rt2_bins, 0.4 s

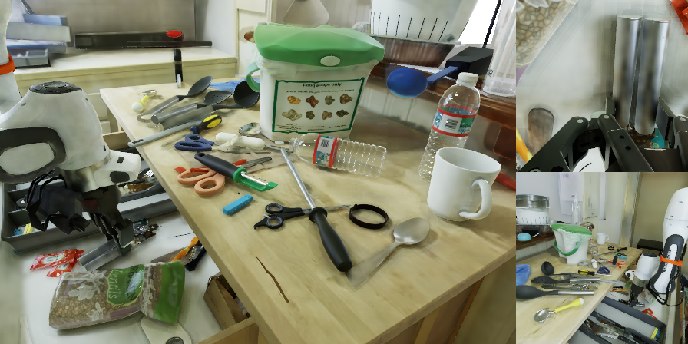R 420 -52 -178, 14 -2 -99, -8 100 -3, 43. Camera 185 -632 313, 66 58 -47, 68 -74 5

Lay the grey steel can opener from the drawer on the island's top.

0 128 128 128 128 128 128 254
